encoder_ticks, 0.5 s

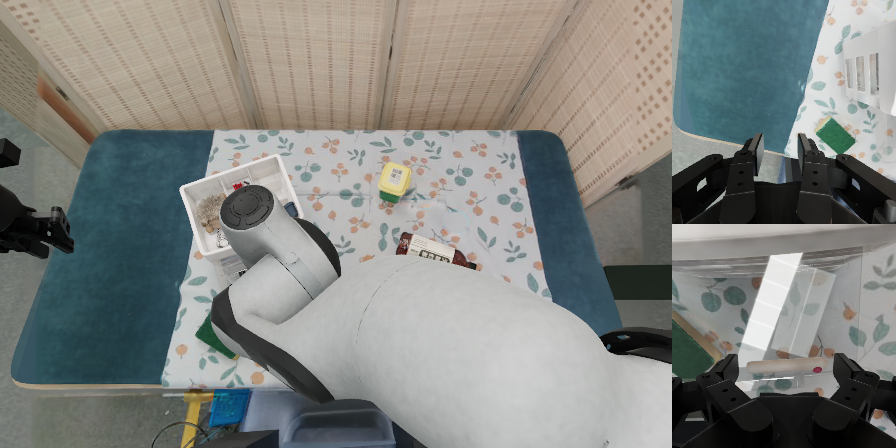R joints 44 4 -2 -138 0 142 -20, 373 79 154, 1 0 -100, 28 -96 0, 85. L joints 30 -24 -6 -135 -3 111 -30, 390 415 356, 0 0 -100, 17 -99 0, 32. Camera 151 -25 872, 43 -1 -90, -6 -100 -1
2546,2094,2021,483,2052,3663,1821,85,2389,1776,1976,518,2019,3307,1711,32

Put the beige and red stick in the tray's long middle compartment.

2545,2108,2023,479,2037,3687,1837,85,2389,1776,1976,518,2019,3307,1711,32
